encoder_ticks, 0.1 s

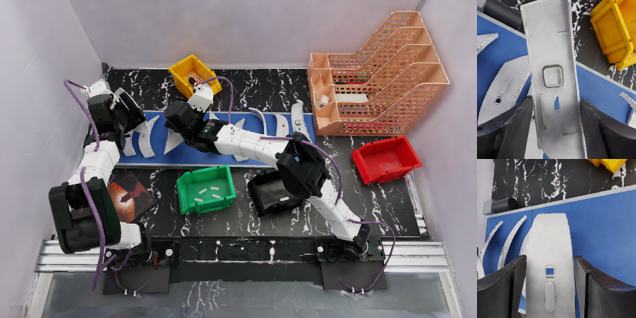R joints 60 133 113 -13 37 57, 390 205 153, 86 27 -43, 2 -86 -51, 45. L joints 11 77 46 2 5 -23, 395 349 162, 88 7 -48, 29 -87 39, 48. Camera -203 36 946, 49 -2 -87, -2 -100 1
2725,3565,3337,1897,2469,2692,45,2173,2926,2572,2073,2110,1784,48

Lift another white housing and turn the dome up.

2717,3663,3422,1954,2476,2644,0,2202,2879,2530,2191,2151,1680,5
